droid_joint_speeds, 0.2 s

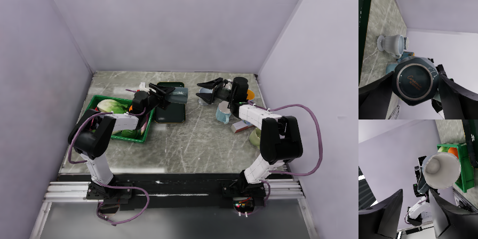R joints 7 97 56 26 -46 96, 418 -112 243, 58 80 -18, -32 2 -95, 50. L joints -25 107 51 47 12 -87, 434 27 187, 79 -60 -13, 10 -8 99, 78. Camera -124 9 863, 51 -3 -86, -2 -100 2

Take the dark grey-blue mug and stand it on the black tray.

[-0.01, 0.01, 0.01, 0.01, -0.03, 0.00, 0.43, -0.01, 0.00, -0.01, 0.04, -0.01, 0.00, 0.58]
